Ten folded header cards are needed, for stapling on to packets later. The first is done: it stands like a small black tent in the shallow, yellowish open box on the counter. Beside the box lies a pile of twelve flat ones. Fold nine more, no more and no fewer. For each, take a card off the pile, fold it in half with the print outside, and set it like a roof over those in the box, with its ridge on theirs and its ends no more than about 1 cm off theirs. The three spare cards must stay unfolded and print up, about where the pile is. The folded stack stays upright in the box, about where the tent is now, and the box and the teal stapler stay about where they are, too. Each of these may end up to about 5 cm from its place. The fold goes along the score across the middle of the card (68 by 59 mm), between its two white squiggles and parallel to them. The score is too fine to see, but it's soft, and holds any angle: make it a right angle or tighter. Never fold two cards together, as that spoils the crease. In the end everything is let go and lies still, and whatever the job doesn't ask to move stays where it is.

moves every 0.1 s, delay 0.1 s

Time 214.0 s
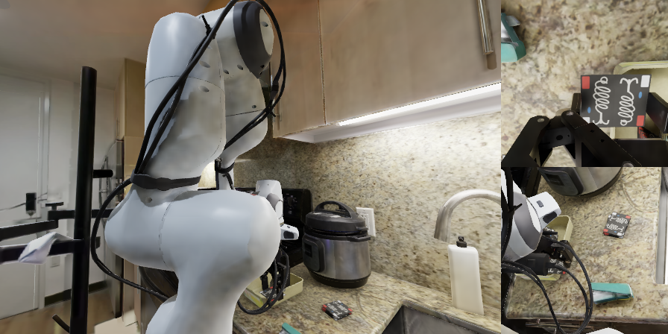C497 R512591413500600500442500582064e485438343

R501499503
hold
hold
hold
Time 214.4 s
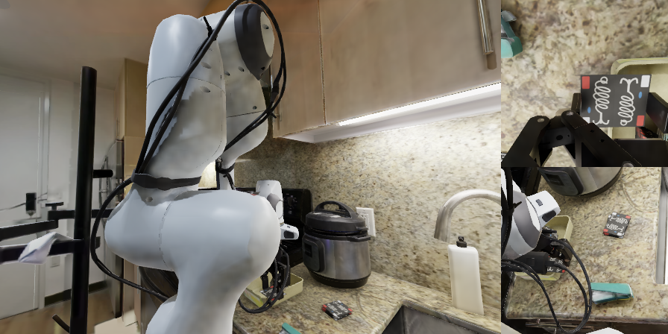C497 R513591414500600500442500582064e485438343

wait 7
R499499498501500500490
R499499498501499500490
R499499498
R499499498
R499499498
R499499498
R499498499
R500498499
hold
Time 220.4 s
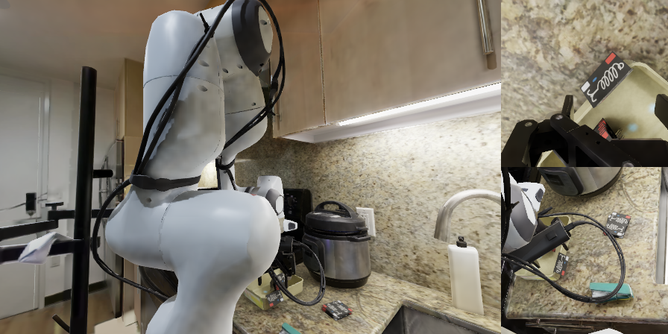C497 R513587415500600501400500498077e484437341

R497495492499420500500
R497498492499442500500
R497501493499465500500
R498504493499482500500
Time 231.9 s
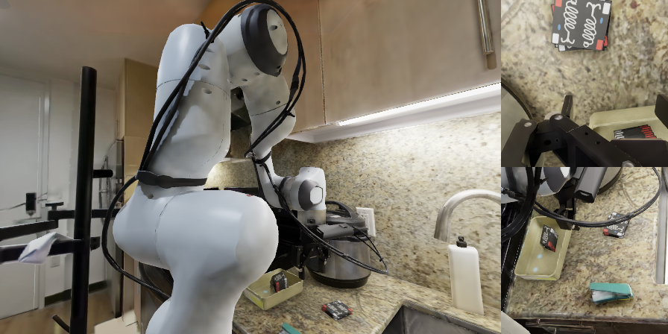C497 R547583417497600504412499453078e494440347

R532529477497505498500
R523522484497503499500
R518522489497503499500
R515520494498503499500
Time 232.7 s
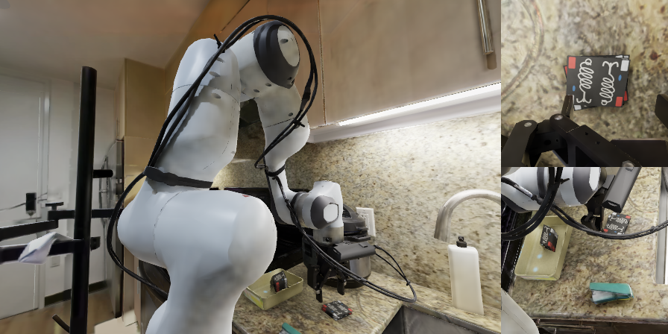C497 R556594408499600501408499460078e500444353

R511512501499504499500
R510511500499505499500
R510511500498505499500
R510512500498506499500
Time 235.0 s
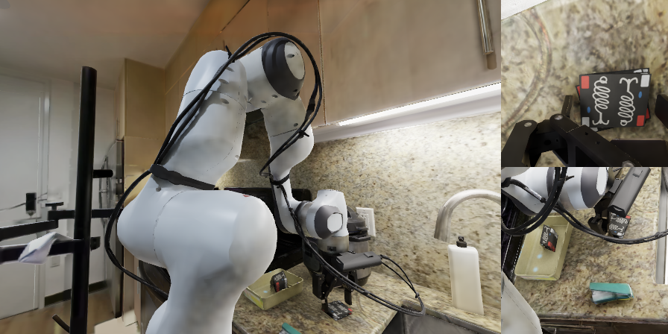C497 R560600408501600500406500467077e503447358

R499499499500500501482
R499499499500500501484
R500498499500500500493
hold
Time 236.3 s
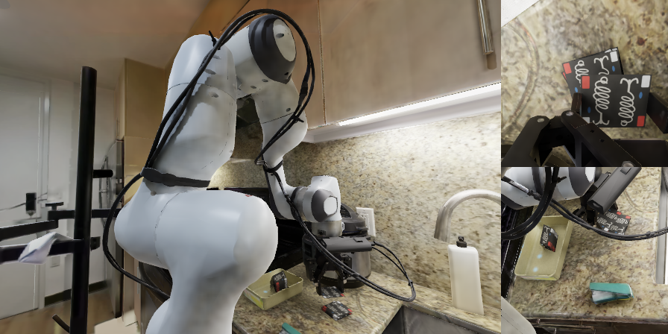C497 R553588409500600499400500492064e496442349

R455496501500528500490
R456497502501528499490
R457497502501528499490
R457496503502527499490
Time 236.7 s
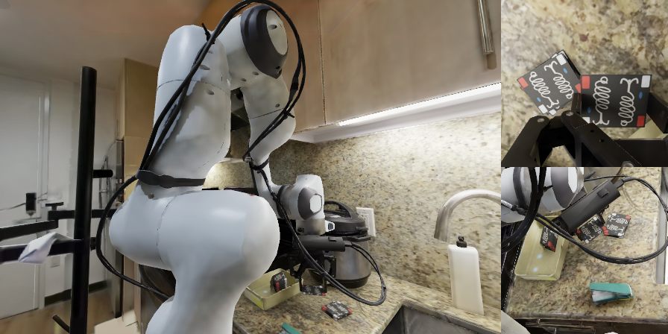C497 R540587410499600498402499521064e492440346

R457496505502527499490
R457496505502527498490
R457498505502528498490
R460499505503526498490
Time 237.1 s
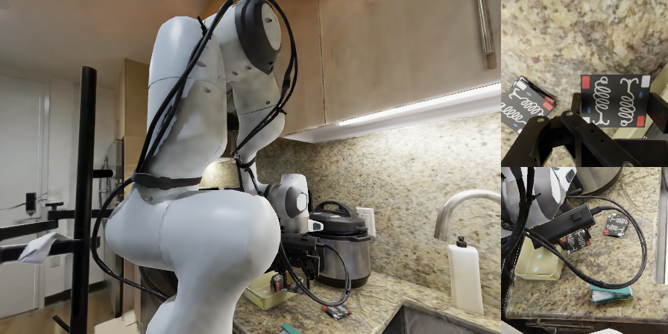C497 R527586412499600498414500551064e488438342

R469500504503519499490
R475503503503516499490
R479506502502515499490
R481507503502514499490
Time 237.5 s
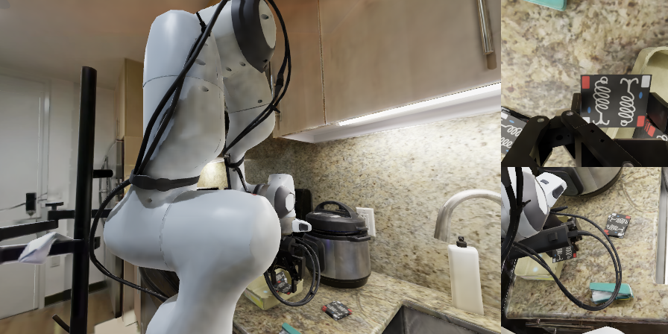C497 R520586412499600499423500564064e486437341

R482508503502512499490
R484507503502510499490
R486508503502510499490
R488509503502512499490
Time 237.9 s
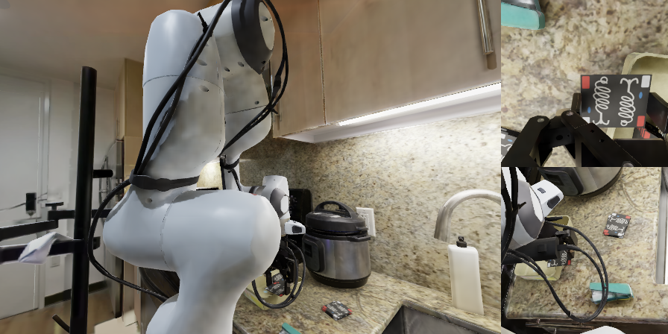C497 R516588412499600499431500572064e485437341

R488510503502513499490
R489511503502513499490
R491510502501509499490
R493509502501505499490
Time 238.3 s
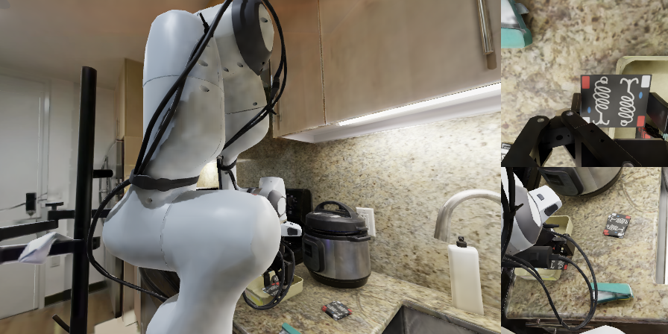C497 R514589412499600500440500580064e485437341

R495508503
R496507503
R497506503
R497506503
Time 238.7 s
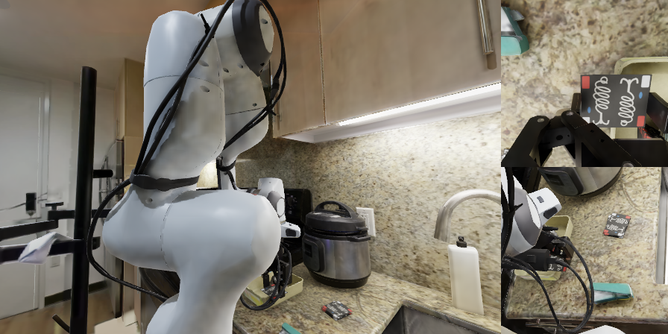C497 R513589413500600500442500581064e485438342

R497506502
R497505501
R499503500
hold
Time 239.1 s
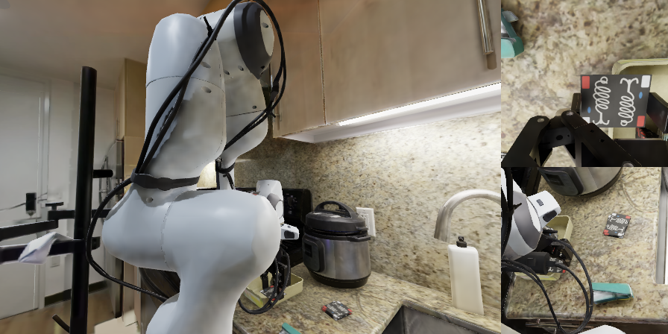C497 R512591413500600500442500581064e485438343

hold
hold
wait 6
R501498500500500500514
R500498500500500500510
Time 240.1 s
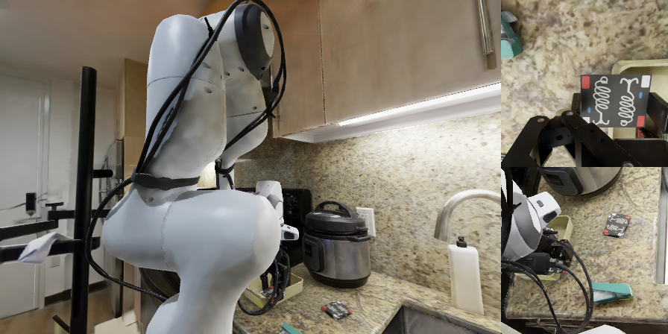C497 R512591413500600500442500581067e485438343

R501498500500500500510
hold
R501493501
R501488503
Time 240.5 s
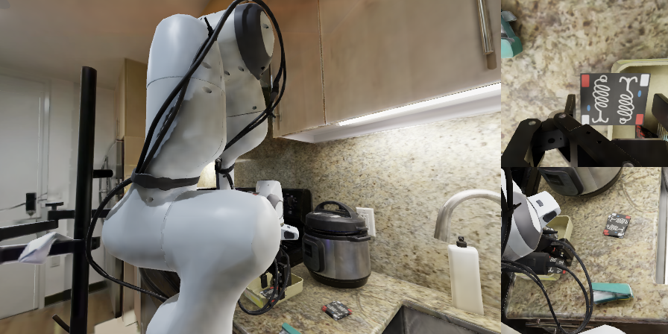C497 R513590414500600501442499581074e485438342

R501488502
R501490500
R501495499498501501473
R500499499498501501473
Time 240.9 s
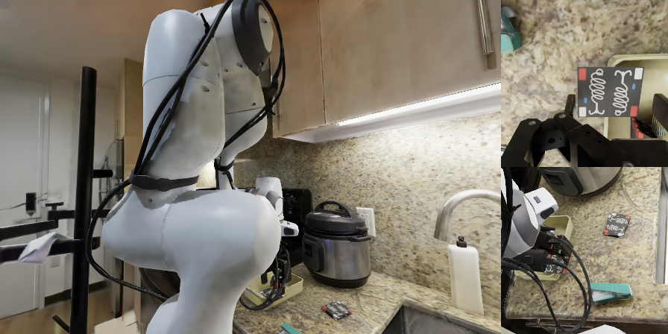C497 R513588414501600502441499581072e484437341

R501503499498501501476
R501505499498500501484
R502511501498500501493
R504516503
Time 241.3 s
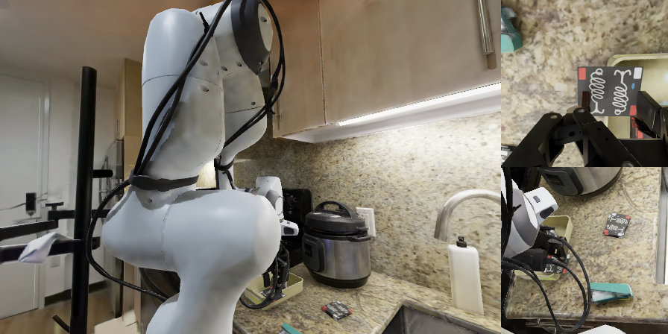C497 R513588414501600502442499581047e485437341

R505522504
R506526505
R504527503
R501527501
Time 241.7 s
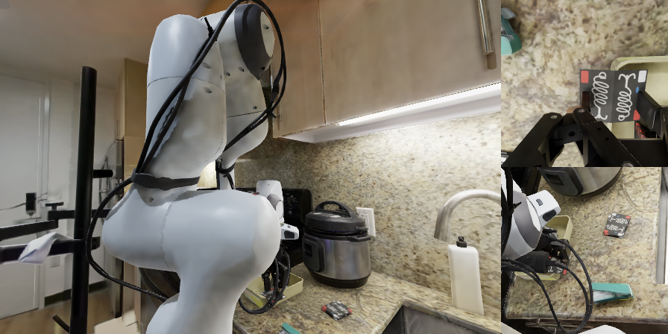C497 R513592414501600501442500581047e486438345

R499521500499500501491
R498515500500500501491
R499510502500500501493
R499507503
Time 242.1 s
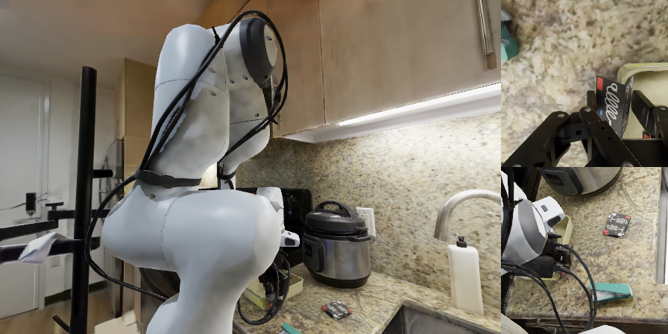C497 R513596413501600500442500581038e487440349

R499506503
R499505503
R499505503500500501521
R499505503500500501521
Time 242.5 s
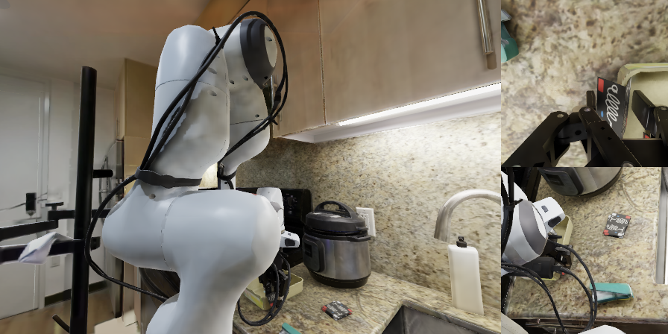C497 R513597413500600500442500582044e487440350

R499504503500500501519
R500502502500500500511
R501494501
R501486500
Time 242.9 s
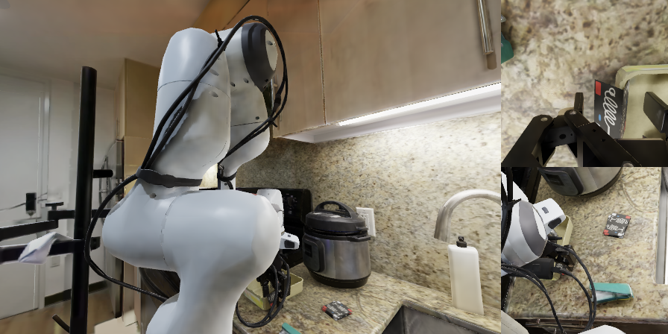C497 R513597414500600500442500582060e487440350

R500470499500500500519
R499455497500500500519
R499459495499477500517
R499468494500455500508
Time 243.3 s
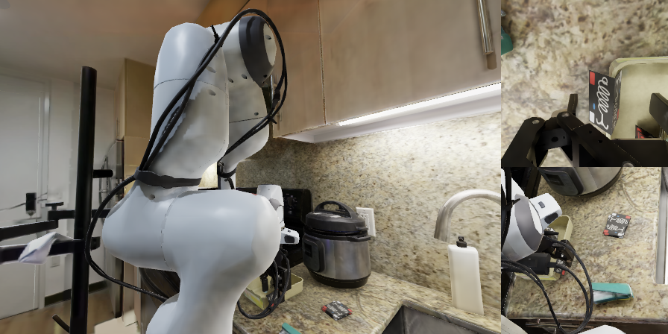C497 R513591415500600501438499579078e486439346

R499480491499437499500
R499490490499429499500
R499495489498426499500
R499496489498424499500
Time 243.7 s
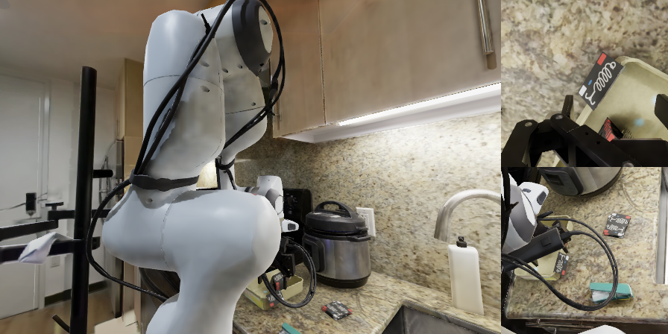C497 R513587416500600502403499524077e484437341

R498495490498423499500
R498495491499423499500
R498498492499446500500
R499501492499468500500
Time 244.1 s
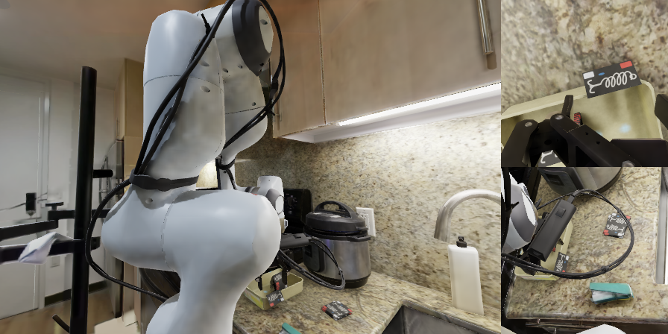C497 R513587415500600502412500453077e485437341

R499504492498485500500
R499506493498493500500
R499508494499497500500
R500507496
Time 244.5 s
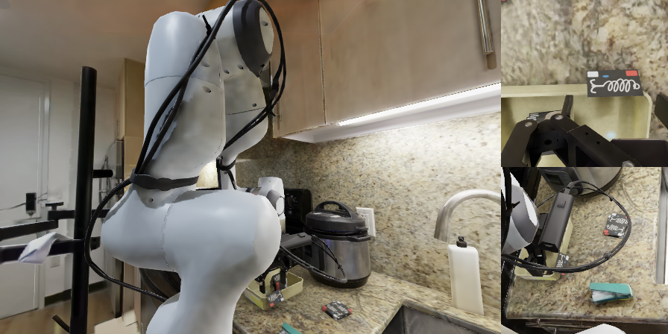C497 R513589414499600500418499443077e485438342

R500504497
R500502498
hold
hold
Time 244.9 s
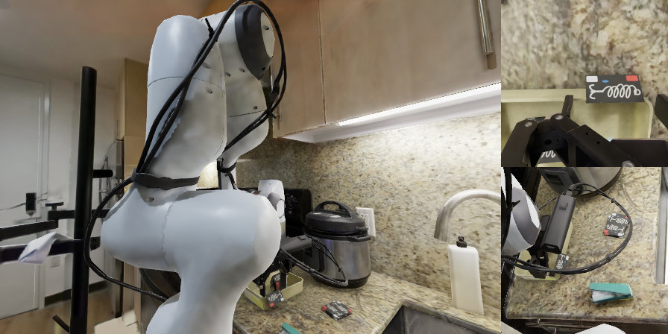C497 R514590414499600500418499442077e485438344

R499498499
R499499498
R499499498
R499499498
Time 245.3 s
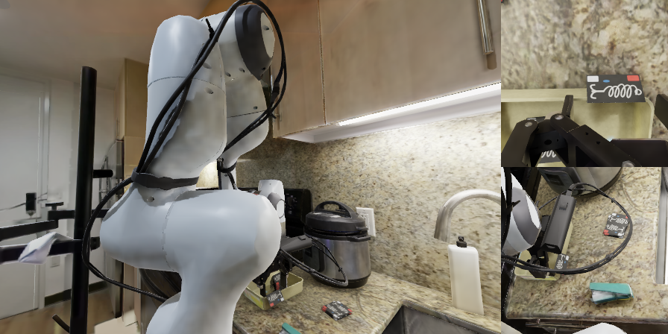C497 R514590414499600500418500442077e485438344

R499499498
R499499498
R499498498
R499498499
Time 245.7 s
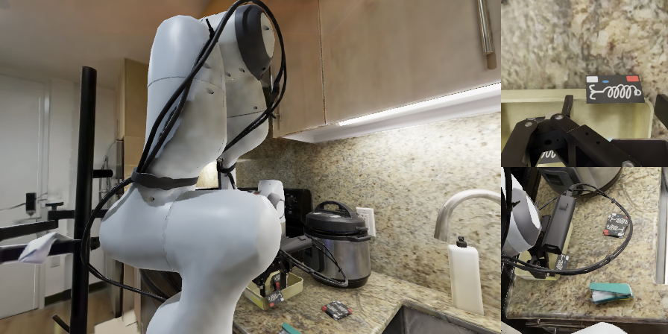C497 R514591414499600500418500442077e485438344

R499498499
R500498499
hold
hold
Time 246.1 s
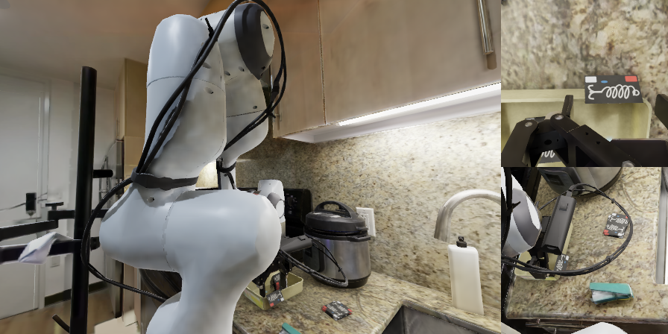C497 R513590414499600501418500442077e485438343

hold
hold
hold
R500500500499500500474
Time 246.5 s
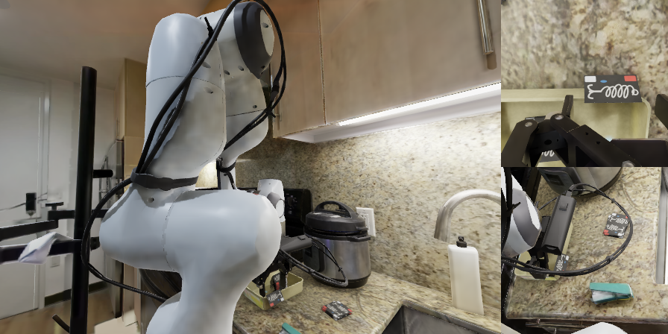C497 R513590414499600501418500442077e485438343

R500500500499500500474
R500500500499500500476
R501500500499500500485
R500500500499500500494
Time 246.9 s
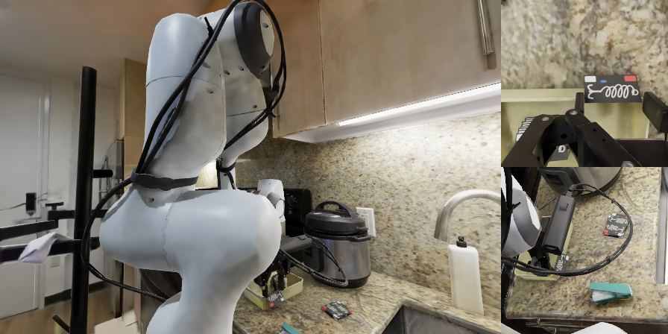C497 R513590414499600501418500442055e485438343

hold
R502491501
R504482503
R507472505
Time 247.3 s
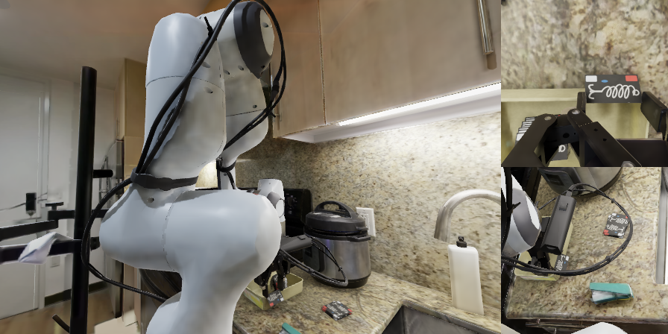C497 R513589413499600500418499442055e485437341

R509466506
R509465504501499499500
R507467502501498500500
R507470508502497500500
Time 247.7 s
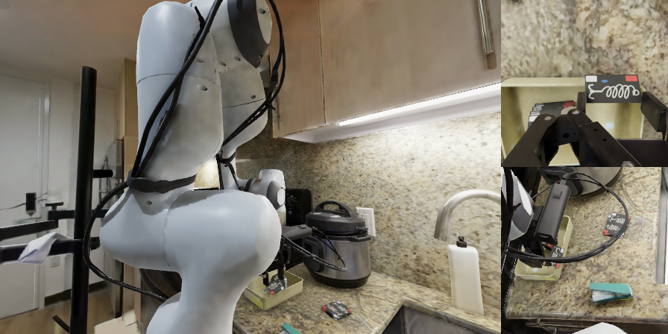C497 R514580415499600501419499441055e483436335

R508471515502496501500
R511481527502496501500
R512490534501496502500
R509498529500497502500
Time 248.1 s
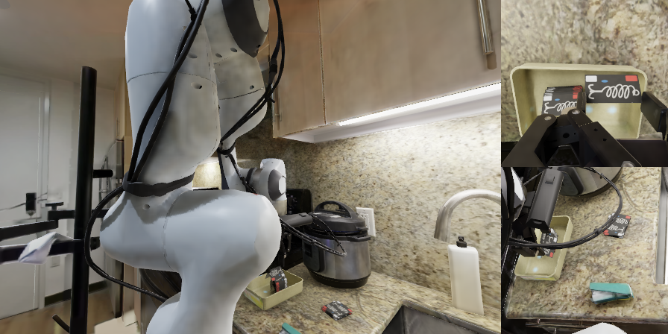C497 R516572420499600503421501439055e483436332

R507505530500497502500
R506508529500497502500
R504508529500498503500
R504508528500498503500
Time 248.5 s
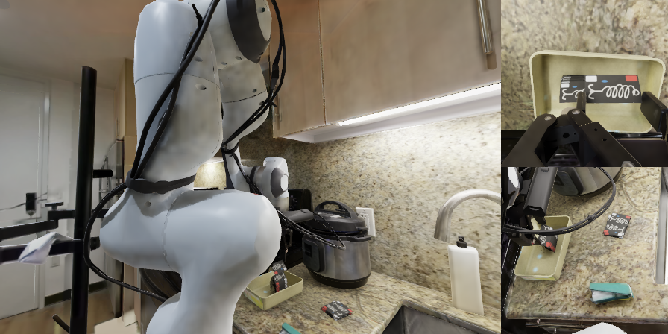C497 R519572426498600504423501437055e484436337

R502507522
R501506519
R500505517500498502500
R500505517500498502500
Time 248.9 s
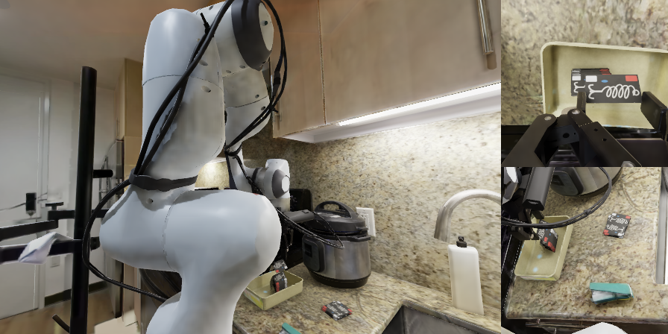C497 R520573431498600504423501436055e485437341

R500505518501498503500
R500505518501498503500
R501505517500498503500
R500505514
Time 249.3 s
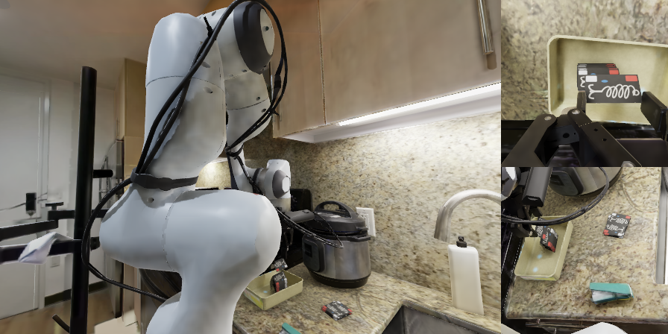C497 R521573433497600505424501435055e485438343

R499505511
R499504509
R498504508
R498503508
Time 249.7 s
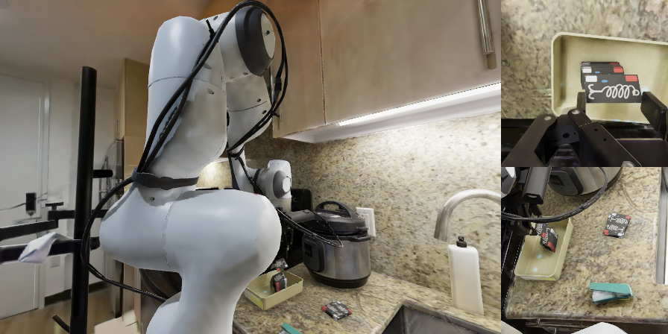C497 R521573434497600504425500434055e486438345

R498503508
R498503507
R498503505
R498502503
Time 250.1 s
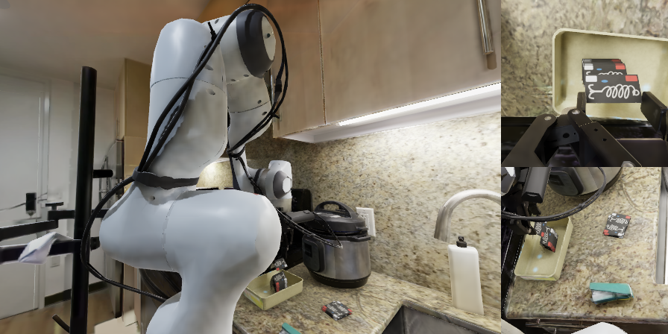C497 R521574436495600504425499434055e486439346

hold
hold
hold
hold
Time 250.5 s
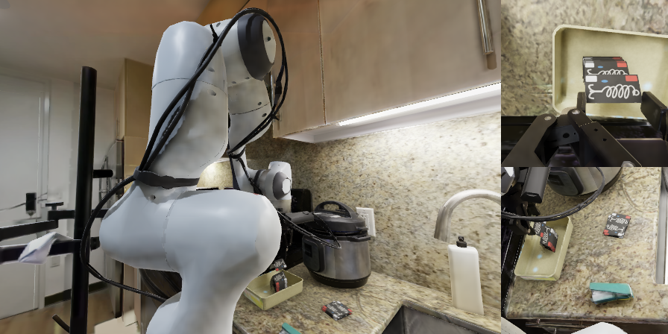C497 R520575437495600504425499434055e486439347

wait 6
R502506502503501501500
R503512504505501502500
R504513504505501501500
R505518502504500500500
R506520500
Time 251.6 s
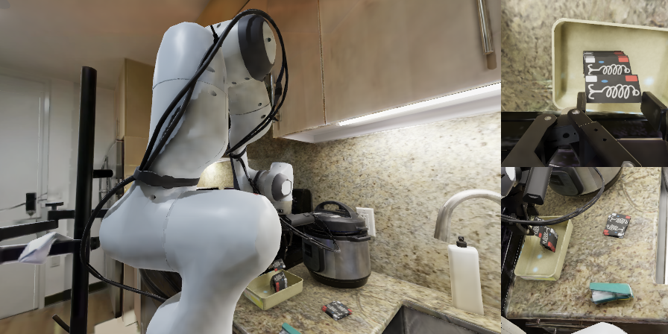C497 R520576438492599507425499434055e487439348

R505520499
R505519498
R504517498
R503515497
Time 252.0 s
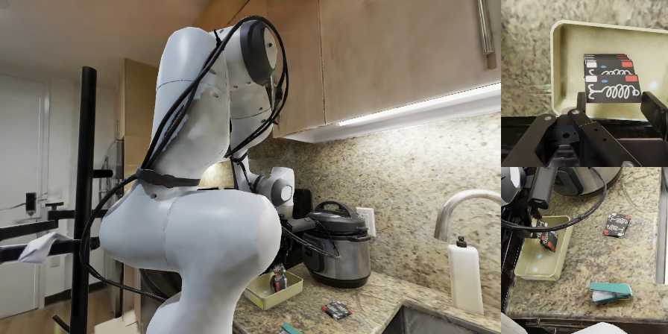C497 R520580437492599508425499434055e487440350

R503514497
R503513496
R503511496
R504508497
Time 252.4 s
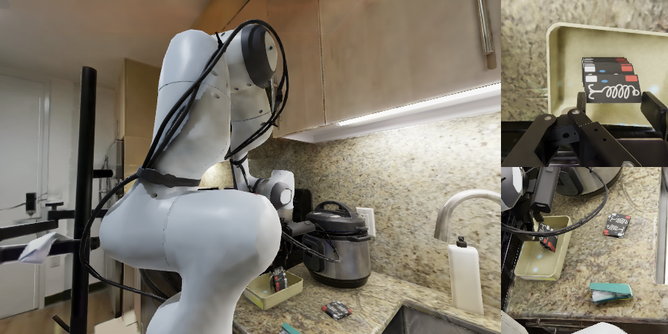C497 R519582437491599508425499434055e487441352

R504507498
R504506499
R504506499
R504506499
R503505499
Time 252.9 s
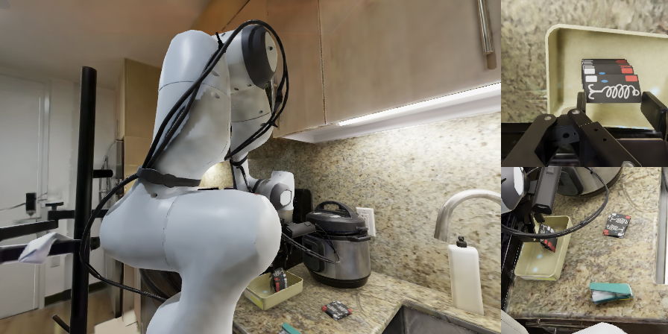C497 R520583436492599508425500434055e488441352

R502504499
R501502500
hold
hold
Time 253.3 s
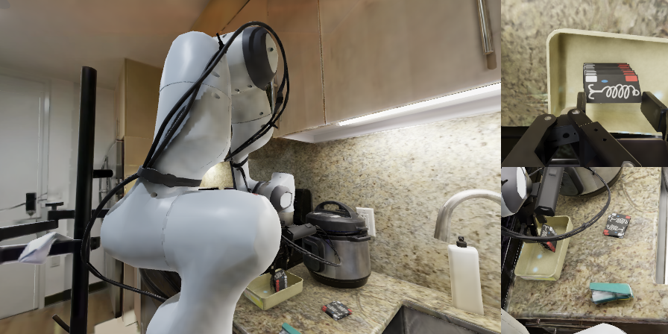C497 R520584436493599509425501434055e488441352

hold
hold
R500499500500500500510
R500499500500500500510
R500499500500500500510
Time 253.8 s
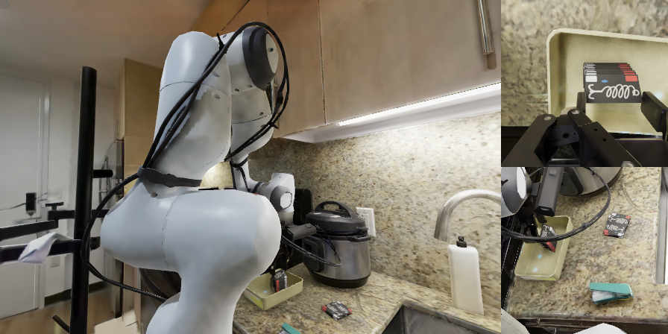C497 R520584436493599509425501434063e488441352

hold
R500487500
R500475500
R510474493499503499513
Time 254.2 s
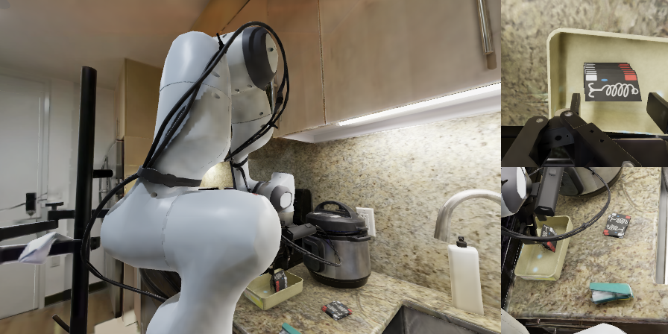C497 R521583437493599510425501434065e488441351

R519476484497506499513
R530483474496508498511
R537490467495509498500
R537495464495508498500
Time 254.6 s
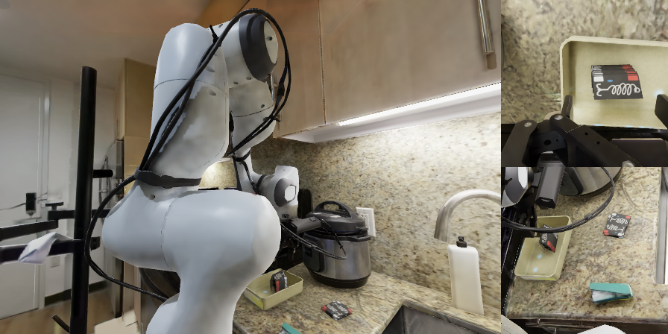C497 R528578434494599510421502438078e488439347

R536499463495508499500
R536501463495507499500
R533502466495506499500
R533508467495506499500
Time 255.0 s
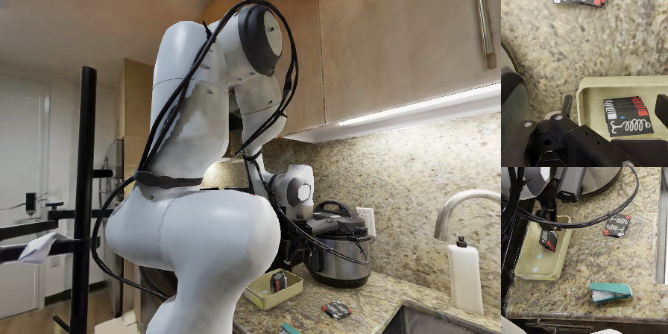C497 R539578425496600508416501445078e490439345

R532515468495505499500
R531520470495505498500
R532526471495505498500
R532530473495505497500
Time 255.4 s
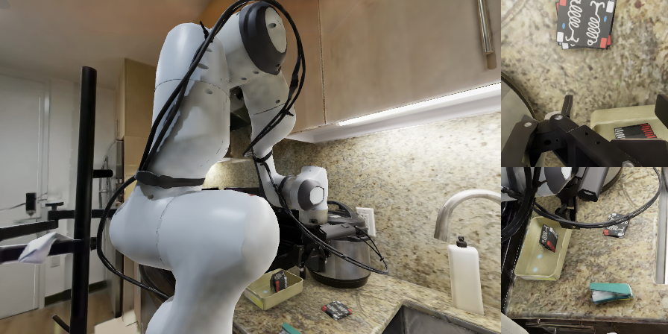C497 R548582417497600506413500451078e493440347

R530531476496504498500
R523523483496502498500
R518522488497503498500
R515520494497503498500
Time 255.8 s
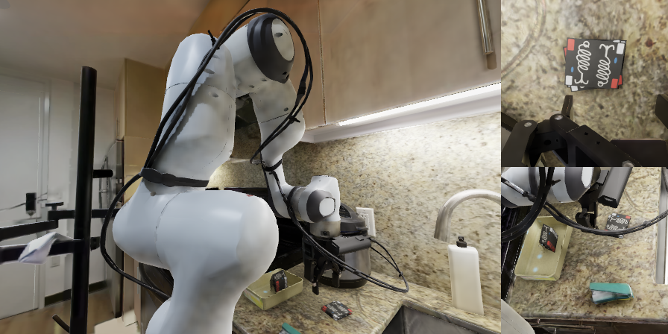C497 R555591410498600503411500455078e497443351

R514519496498503498500
R514518497498504499500
R513516497498504499500
R511512499498504499500
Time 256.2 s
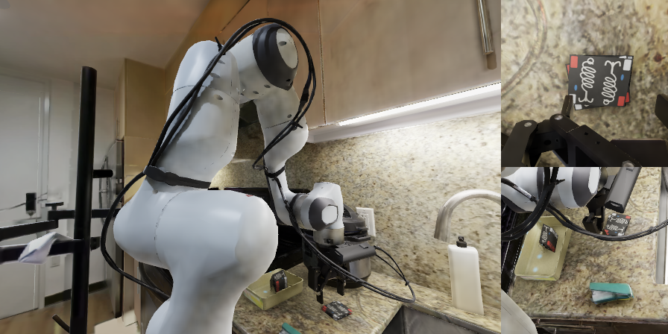C497 R557595408499600502410500457078e499444354

R510510500498504499500
R509509500498505499500
R509510500498506499500
R509510499498507499500
